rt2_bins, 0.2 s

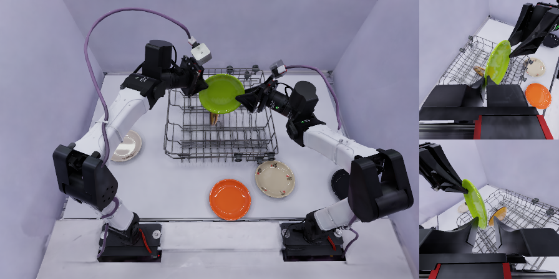R 400 -71 269, 59 80 0, 78 -58 -25, 40. L 413 53 303, 48 -79 -38, -86 -50 -5, 5. Camera -117 47 858, 50 -1 -86, -1 -100 1

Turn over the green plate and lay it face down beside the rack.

0 128 128 127 127 129 128 149 128 128 128 128 128 128 255
